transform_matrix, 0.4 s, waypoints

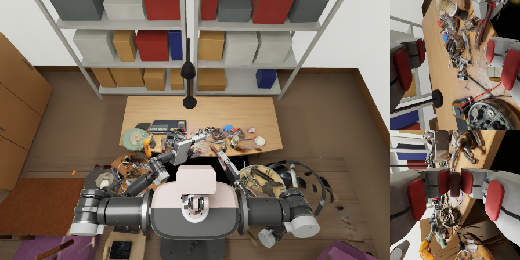R 458 -193 53, 86 35 -37, -35 -12 -93, 18. L 465 -53 212, 50 -63 -60, -59 26 -76, 106. Camera -88 9 1494, 46 -1 -89, 0 -100 1
right matrix: 0.367 -0.353 0.861 0.458 -0.930 -0.119 0.348 -0.193 -0.020 -0.928 -0.371 0.053; gripper: 0.018
left matrix: -0.634 -0.594 0.495 0.465 -0.732 0.255 -0.631 -0.053 0.249 -0.763 -0.597 0.212; gripper: 0.106

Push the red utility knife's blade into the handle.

right matrix: 0.375 -0.352 0.858 0.454 -0.927 -0.126 0.354 -0.195 -0.016 -0.928 -0.373 0.036
left matrix: -0.629 -0.596 0.499 0.468 -0.734 0.246 -0.632 -0.053 0.254 -0.765 -0.593 0.214
